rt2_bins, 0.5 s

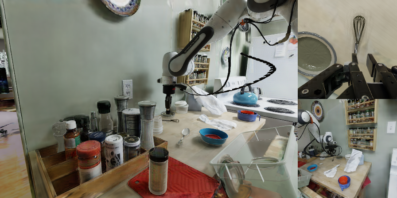R 611 127 63, 0 0 -100, -56 83 0, 22. Camera 54 784 307, 73 -65 -19, -66 -75 1

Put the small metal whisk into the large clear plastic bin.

0 128 128 128 128 128 128 191
